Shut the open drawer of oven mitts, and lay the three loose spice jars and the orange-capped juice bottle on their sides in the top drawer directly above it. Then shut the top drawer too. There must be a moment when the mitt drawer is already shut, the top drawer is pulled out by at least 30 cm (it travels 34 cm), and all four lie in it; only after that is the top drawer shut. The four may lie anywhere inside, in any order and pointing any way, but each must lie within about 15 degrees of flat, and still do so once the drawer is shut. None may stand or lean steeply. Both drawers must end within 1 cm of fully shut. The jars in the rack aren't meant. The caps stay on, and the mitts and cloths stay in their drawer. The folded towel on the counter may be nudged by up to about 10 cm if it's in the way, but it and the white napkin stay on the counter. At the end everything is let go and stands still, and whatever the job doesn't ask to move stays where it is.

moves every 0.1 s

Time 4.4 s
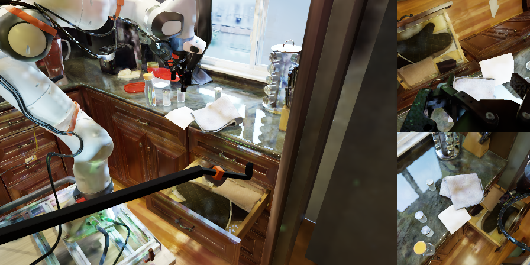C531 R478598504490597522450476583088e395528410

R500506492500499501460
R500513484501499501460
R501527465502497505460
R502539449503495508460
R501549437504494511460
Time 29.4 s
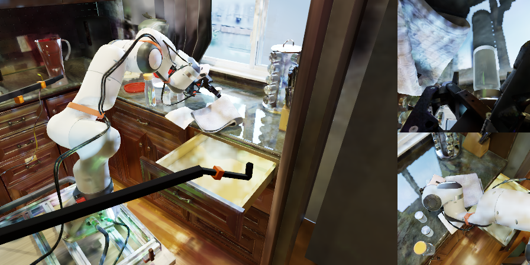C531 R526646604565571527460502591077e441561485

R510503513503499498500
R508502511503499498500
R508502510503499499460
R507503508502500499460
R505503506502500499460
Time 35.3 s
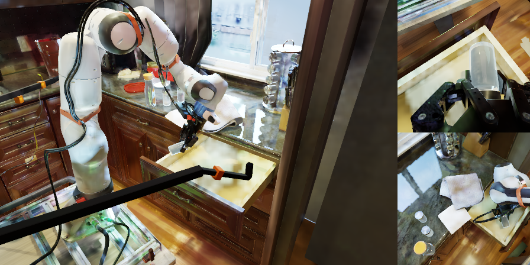C531 R478666488449583478467504594043e438534446

R494568494498503520490
R501562505500503516490
R508552514502503511490
R512544517503502507490
R513535518504502504490
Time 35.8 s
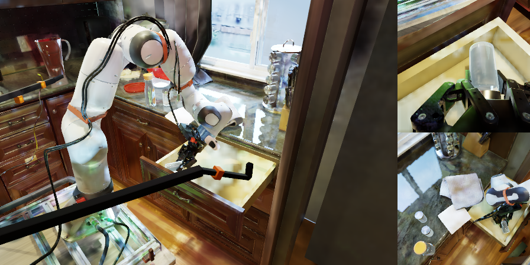C531 R474687483437573474467505594043e454545455

R513529517505502503490
R512519516505502502490
R511511515505502502490
R510506514504503502490
R510504514504503501490
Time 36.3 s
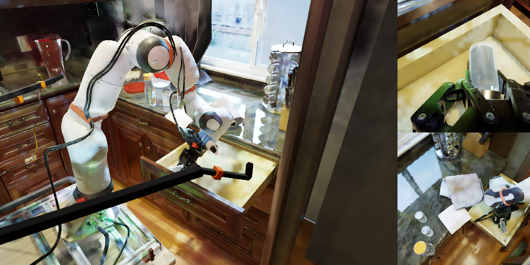C531 R475692484437573474466504594043e457548457

R509504514504503502490
R508504513504503502490
R508504510504502502490
R505503506
R502502503
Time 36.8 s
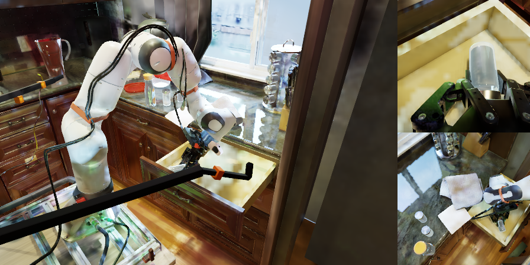C531 R477693487436574478468501595043e459550457

hold
R498498500
R498497499
R498496499
R498496499
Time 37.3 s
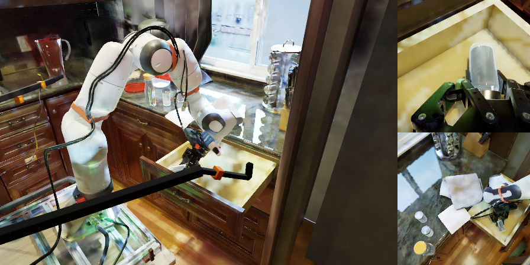C531 R478693488435573479469500595043e459551458

R499497499
R499497499
R499498499
R500498499
R500498499
R500498499
R500498499
hold
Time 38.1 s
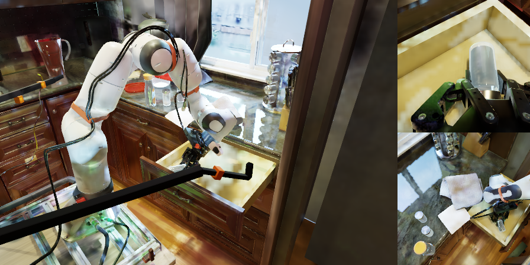C531 R478693488435573479469500595043e459551458

hold
hold
hold
R498501499
R498500499499500500518
R499500499499500499518
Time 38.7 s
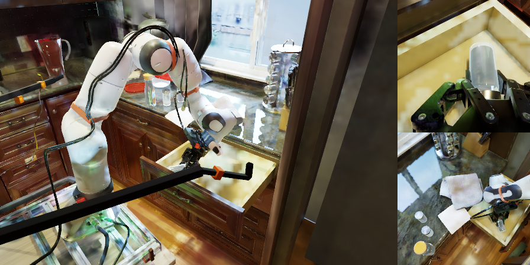C531 R478693487435573479469500595046e459550457

R499499500499500499518
R500499500499500499511
R501490500
R502482501
R503463502499500497500
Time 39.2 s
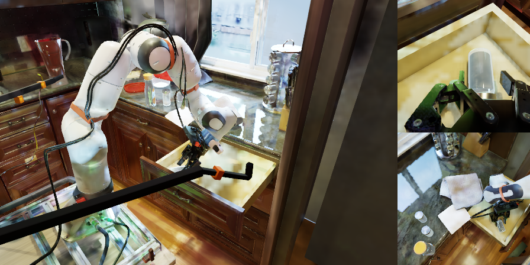C531 R477690487435573479468500595061e458549457

R504448503499499495500
R494439518499498485500
R482435532498496476500
R468440546496493469527
R460447555495491465527
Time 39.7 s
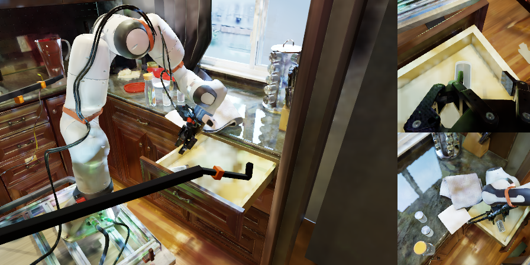C531 R474668498450583476465506594069e441536451

R457456559496489463524
R459463561497489464515
R462468562501488465506
R465471565504487467500
R466473568509487468500
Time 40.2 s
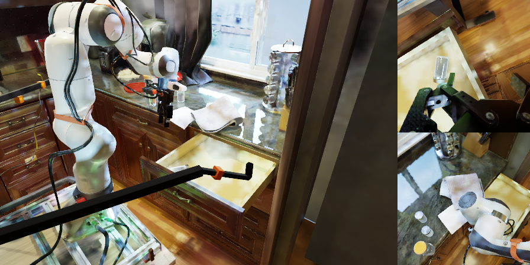C531 R456652521494595469457525586088e420528445

R466473571512486470500
R466473573517487472500
R465473574520487474500
R466474572524488476500
R466475570526488477500
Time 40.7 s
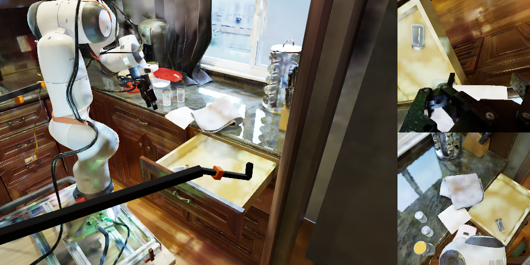C531 R442641545531595491451524584088e411527443

R465477567528489478500
R464478564528489479500
R462479562529490480500
R461479562529491481500
R460481561527492483500
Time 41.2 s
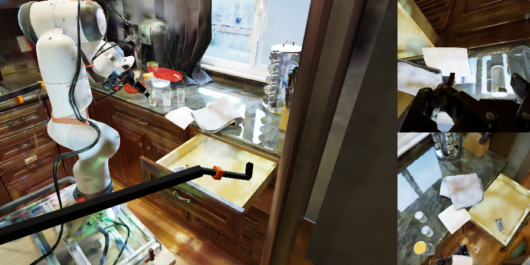C531 R431630566558577527446511584088e408527443

R459484561525493485500
R462488558521494487500
R467490555518495489500
R472495547513497492500
R476499540509498494500
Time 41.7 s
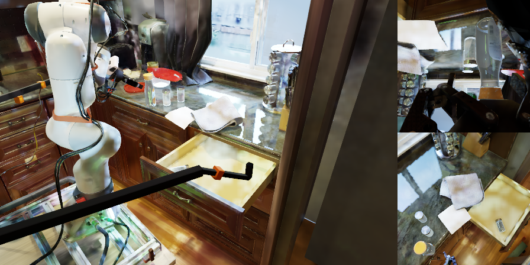C531 R422623579568557547442502582088e408529448

R482503530505498497500
R486506523503498500500
R489507517
R490507514
R490506513
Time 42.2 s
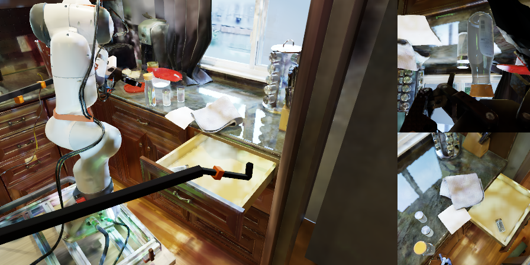C531 R420622584570552549442501581088e409530453

R491507513
R491507511
R494506508
R497504505
R499501502
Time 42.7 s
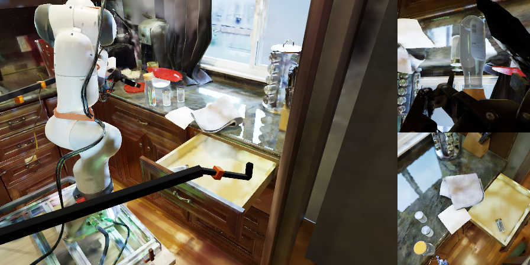C531 R417624587568553550441500581088e410531456

hold
R501498498
R501498498
R501498497
R501498498
R501498498
R502498498
R501498498
R501498498
R500498498
R500499498
R500500497
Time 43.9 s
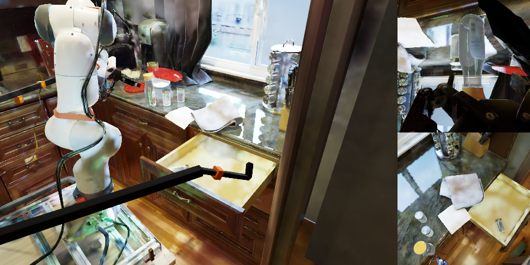C531 R417624587568553550441499581088e410531456

R501501497
R501501498
R500501498
hold
hold
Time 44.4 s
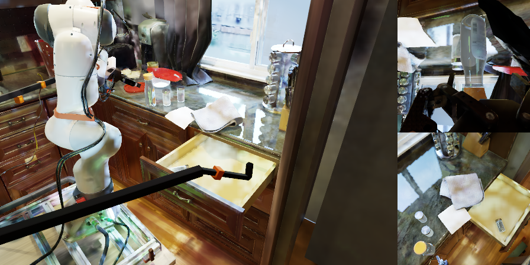C531 R418624586569553550441500581088e410531456

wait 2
R505506503
R510512505
R519521509
R524529514
R525534518
R523536520
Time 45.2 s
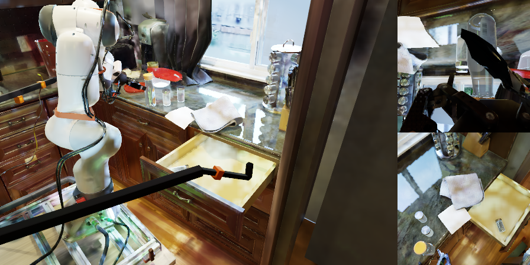C531 R425629587570551550442501581088e412532459

R521534523
R519530525
R515525525
R512522524
R507517520
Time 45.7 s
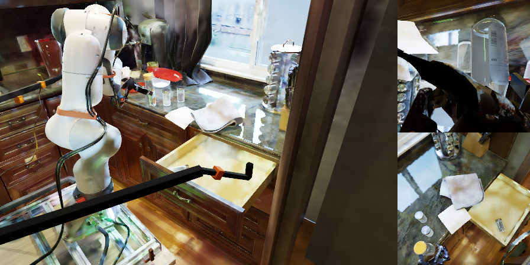C531 R432637591570552549442502581088e415536465

R503512516
R500509513
R499506512
R499506511500499502460
R499506511500499502460
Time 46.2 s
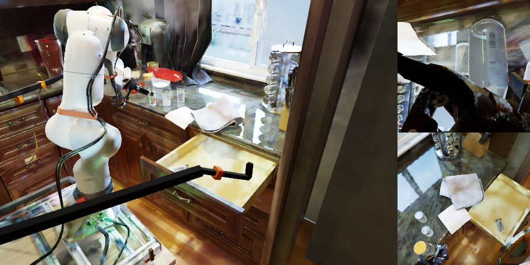C531 R432638593570552550441501581084e416537466

R500506510500499502460
R500506507500500501460
R500504504500500501460
R499502501500500500460
R498502499500500500460
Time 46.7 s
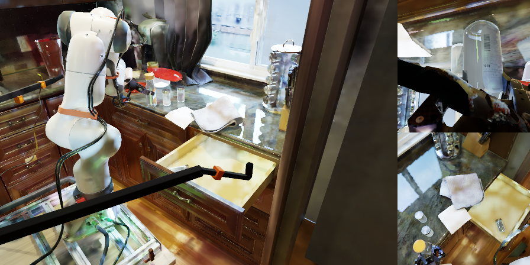C531 R433639596569553550441500581052e417538469

R498502498500500500460
R499502497499500500460
R499502497
R500502497
R500502497
R500502497
R500502497
R500502497
R500502497
R500501497
R500501497
R500501497
R500501497
R500501497
R500491497
R501481497
R508467488498504505490
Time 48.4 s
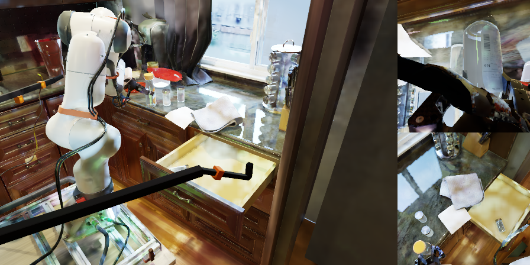C531 R432639595568554550441500581052e417537467

R515452479496506510490
R530451462493510516490
R542454447490513519490
R549466433488515521490
R551476426487516521490
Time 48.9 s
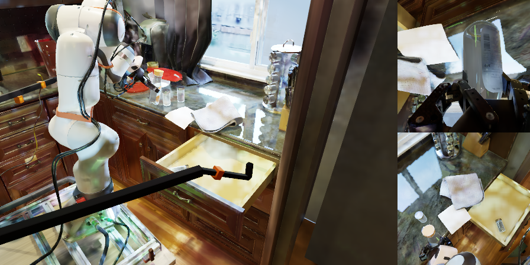C531 R444631581560575529456500590052e416531455

R551483424487517521490
R551486424487518520490
R551488425487519520490
R550489424488520519490
R549492425490521519490
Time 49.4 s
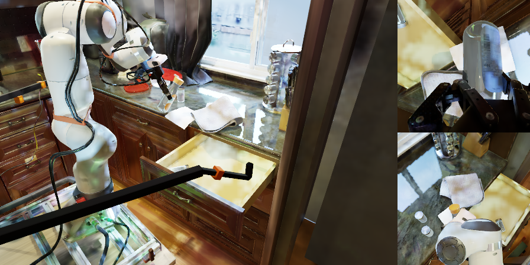C531 R465631554540591500480509597052e415528444

R548494426493522519490
R547498428497523520490
R546502429500524521490
R544509432504524522490
R542514435507524522490
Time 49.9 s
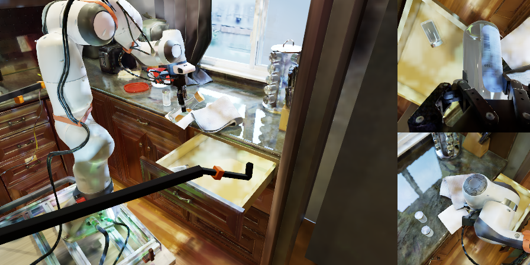C531 R485637527512598487508512599052e419527441

R537522441510523523490
R534529448512522523490
R530540458514521523490
R530549466516520523490
R527561476517519522490
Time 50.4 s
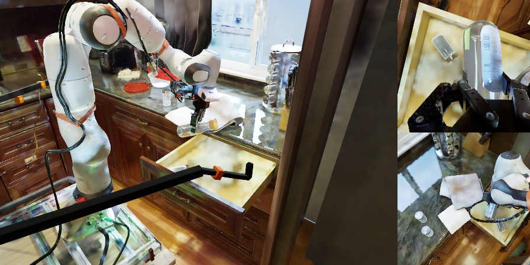C531 R495650508481598499531507595052e427528440

R525569482518518522490
R521572491516515519490
R518571497514512517490
R517560505511509512490
R516550510508506509490
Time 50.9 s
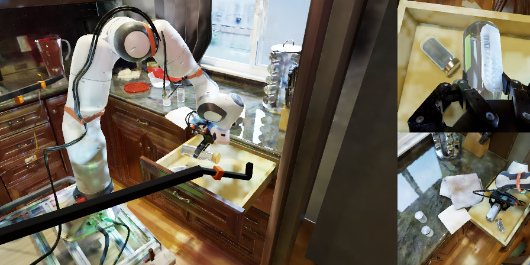C531 R498680500456587522549503587052e449539448

R516537512505504504490
R516529512504502501490
R515520512503502499490
R514515510503501498490
R514506509503501497490
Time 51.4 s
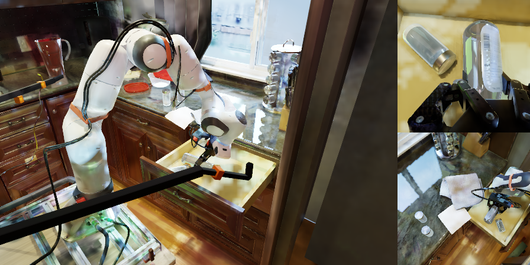C531 R499693501452584524550504586052e458547452

R514500508503501497490
R514497508503501497490
R514497507503501497490
R514498507502501497490
R513498507502501497490
R511498506502501498490
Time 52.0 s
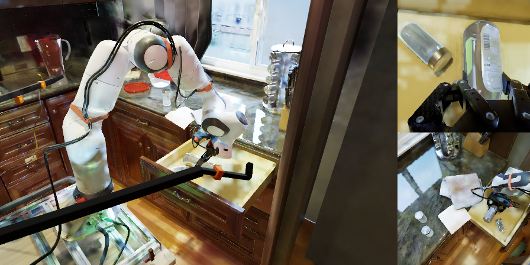C531 R501693502453585526551502586052e459548452

R507498504
R503498502
R501498500
R499498499
R499498498
R498498498
R498498499
R498498499
R498498499
R498498499
R498498499
R498498499
R498498499
R498498499
R498498499
R498498499
R498498499
R498498499
R499498499
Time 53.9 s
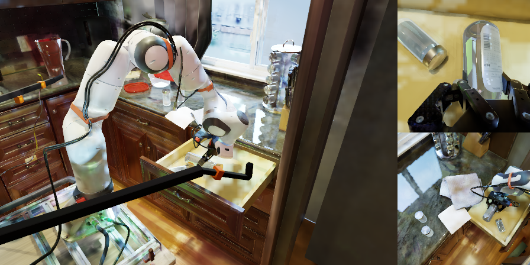C531 R502693503454585527551500586052e459548452

hold
hold
hold
hold
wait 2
R500500500500500500518
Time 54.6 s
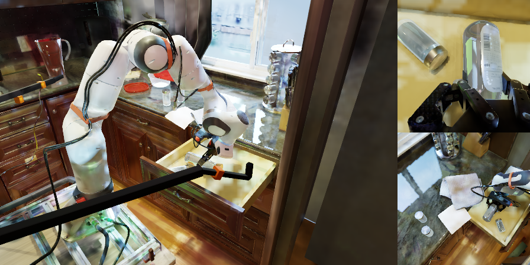C531 R502692503454585527551500586052e459548452

R500500500500500500518
R500500500500500500518
R500499500500500500511
R501490500
R501480499
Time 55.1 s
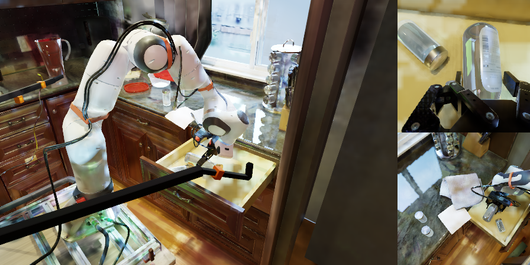C531 R502691503454584527551500586070e458547452

R503462499499499498500
R503447497498498497500
R500430498493495491500
R497419499488492486500
R489415508484488481500
